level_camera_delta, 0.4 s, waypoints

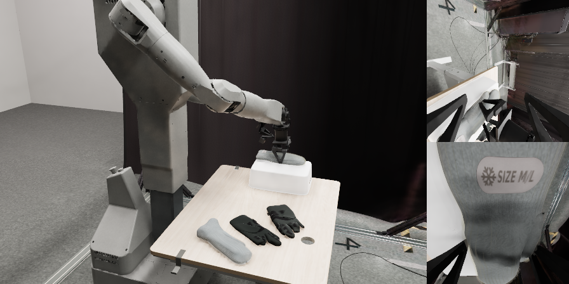R 326 702 1705, 8 100 -3, 36 0 93, 89. L 323 610 1863, 80 54 -27, 50 -84 -19, 89. Base. Camera 813, 0 34 94, 100 0 0

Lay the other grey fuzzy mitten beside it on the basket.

R497492504500499500501 L500500500500500500501 B500500500
